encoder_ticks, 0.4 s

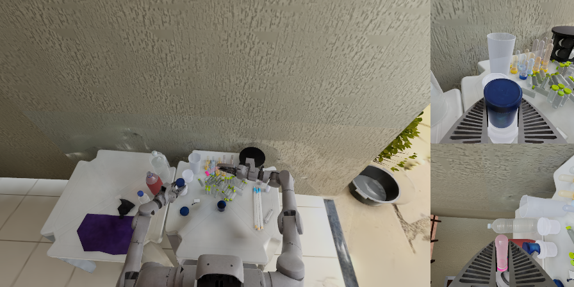R joints -6 -20 -13 -46 80 -79 29, 626 19 270, 26 96 -8, 6 -9 -99, 21. L joints 65 30 -13 -115 -18 40 -30, 582 277 105, 78 -37 -50, -43 -90 0, 57. Camera -72 -3 1317, 64 4 -76, 4 -100 -2
1982,1819,1899,1529,2963,1150,2373,21,2787,2392,1897,742,1841,2503,1707,57

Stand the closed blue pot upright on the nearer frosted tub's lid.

1927,1814,1887,1539,3245,1145,2193,16,2787,2392,1897,742,1841,2503,1707,51
